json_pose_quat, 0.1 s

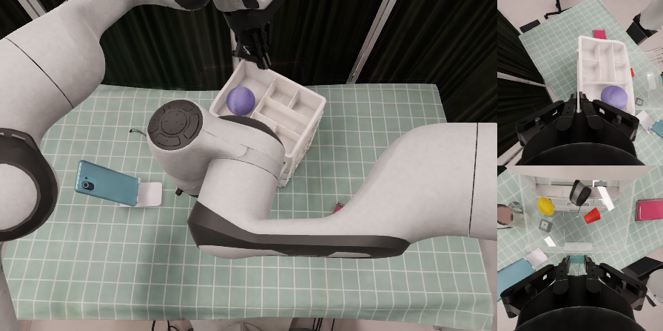R 384 18 188, 4 -2 -100, -52 -86 0, 29. L 668 -95 261, -19 -34 -92, -85 53 -2, 5. Camera 175 -64 878, 37 0 -93, 1 -100 0
{"right": {"position": [0.384, 0.018, 0.188], "rotation": [0.003, 0.963, -0.269, 0.021], "gripper": 0.029}, "left": {"position": [0.668, -0.095, 0.261], "rotation": [0.169, 0.475, -0.858, 0.103], "gripper": 0.005}}

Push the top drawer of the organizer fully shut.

{"right": {"position": [0.409, -0.002, 0.182], "rotation": [0.013, 0.961, -0.273, 0.050], "gripper": 0.000}, "left": {"position": [0.673, -0.093, 0.247], "rotation": [0.187, 0.486, -0.847, 0.104], "gripper": 0.000}}
